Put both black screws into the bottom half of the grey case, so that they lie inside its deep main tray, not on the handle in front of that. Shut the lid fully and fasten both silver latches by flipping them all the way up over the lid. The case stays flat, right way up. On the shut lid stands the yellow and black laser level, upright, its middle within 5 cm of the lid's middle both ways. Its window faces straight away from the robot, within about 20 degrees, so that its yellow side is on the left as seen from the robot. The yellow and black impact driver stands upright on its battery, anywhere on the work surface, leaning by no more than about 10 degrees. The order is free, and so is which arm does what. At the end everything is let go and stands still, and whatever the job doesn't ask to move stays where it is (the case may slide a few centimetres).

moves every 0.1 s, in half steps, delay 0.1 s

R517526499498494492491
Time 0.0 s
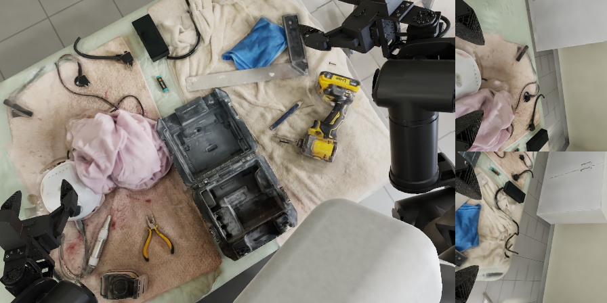C579 R542697360440558555568500574092e593691255 L401729276480555581597499525092e479693171

R534552497495488481491
R533548499494490483492
R530546497495488485486
R533556496495484481488e563484507
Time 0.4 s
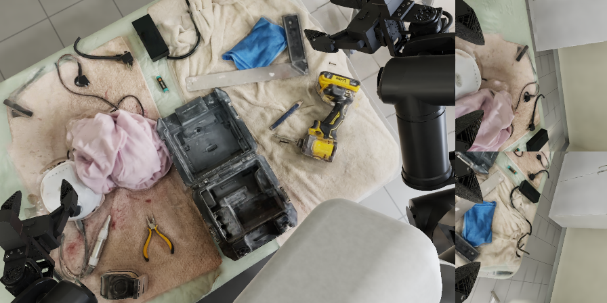C579 R547704359442565549562495579082e599689256 L401729276480555581597499525092e479693171

R541562497493486480491e567480509
R541562497493484480486
R541564494492482482489
R539562493492482482492
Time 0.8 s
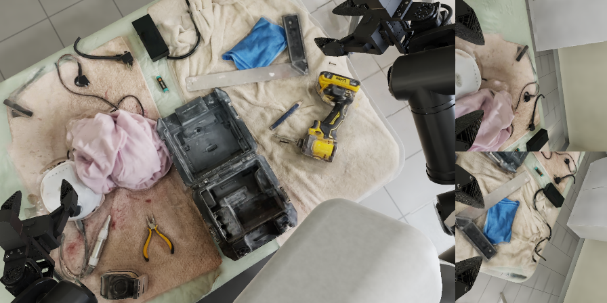C579 R556718359447576538550491586065e611686258 L401729276480555581597499525092e479693171

R540562496492482482486
R540564496491482483488
R540560496491482483491
R539560493491482483486
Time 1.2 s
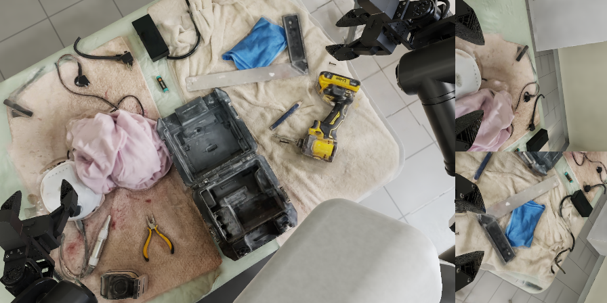C579 R564730358452584528537490592052e617682261 L401729276480555581597499525092e479693171

R541562494490480485488
R539562493490480485491
R540560496492482486486
R535558495491480488488
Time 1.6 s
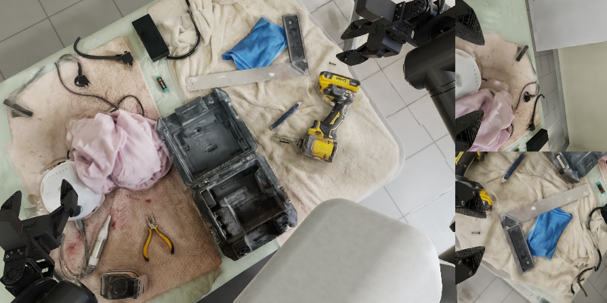C579 R572742357458589516522493597037e621678265 L401729276480555581597499525092e479693171

R535554495491482488492
R523532500493490491500
R510528499494492494490
R504530500496490495490
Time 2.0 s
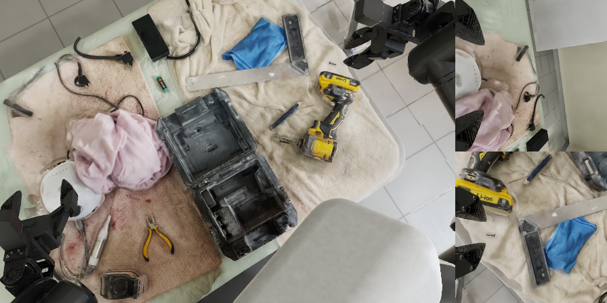C579 R576750357462592508514497599027e621676269 L401729276480555581597499525092e479693171

R504530498496490495492
R504524500498492496500
R503518502498494499500
R502516501498496499500
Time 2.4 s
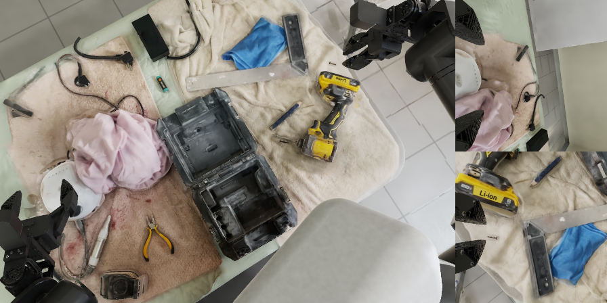C579 R576755356463593505509499600022e620675272 L401729276480555581597499525092e479693171

R502512501499496497500
R502512501499496497500
R503512502499496497500
R502512501499496497500
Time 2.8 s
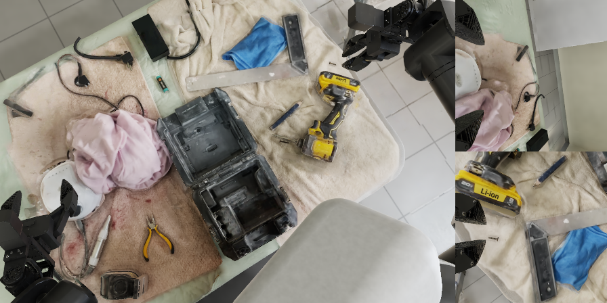C579 R577757356465594503507500600022e619675273 L401729276480555581597499525092e479693171

R502508501
hold
hold
hold
